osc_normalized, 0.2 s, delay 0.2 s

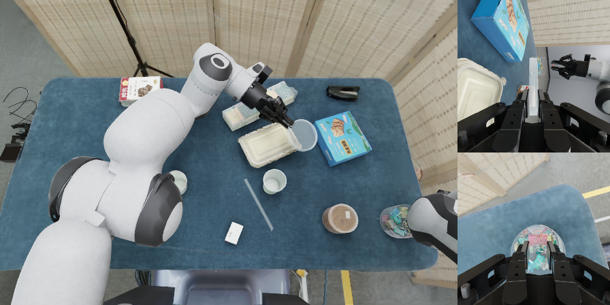R 340 -572 120, -4 -17 -98, -97 24 0, 23. L 602 -189 148, -50 -81 -29, -15 -25 96, 12. Camera 244 -36 821, 35 2 -94, 6 -100 0

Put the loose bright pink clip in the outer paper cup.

[0.045, 0.178, 0.008, 0.012, -0.011, -0.056, 0.99, 0.000, 0.000, 0.000, 0.000, 0.000, 0.000, 1.00]
